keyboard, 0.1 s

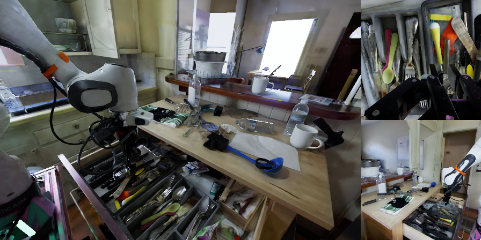R -171 396 415, 1 100 -9, -65 7 76, 22. Camera 415, 1 45 89, 100 -3 0

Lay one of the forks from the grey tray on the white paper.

> d2 f12 s7 e1 l1 x1
